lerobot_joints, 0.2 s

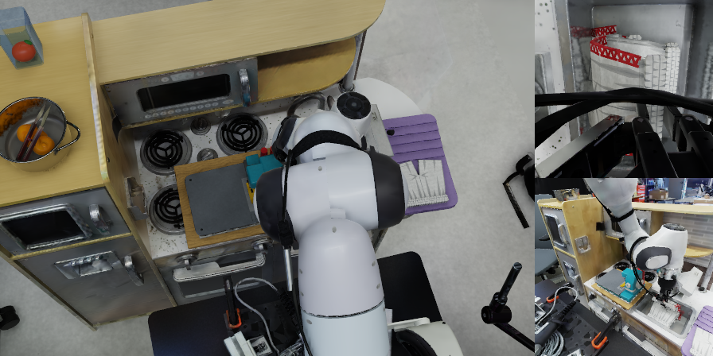R joints -1 56 -12 -102 30 159 -128, 613 -161 59, 8 -1 -100, -100 -5 -8, 17. Camera -21 131 1462, 41 -8 -91, -19 -98 0
{"j1.pos": -1.1, "j2.pos": 56.2, "j3.pos": -12.1, "j4.pos": -101.6, "j5.pos": 30.0, "j6.pos": 159.0, "j7.pos": -128.2, "grip.pos": 20}

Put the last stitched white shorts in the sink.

{"j1.pos": -0.8, "j2.pos": 61.4, "j3.pos": -13.6, "j4.pos": -96.8, "j5.pos": 28.7, "j6.pos": 154.7, "j7.pos": -126.4, "grip.pos": 0}
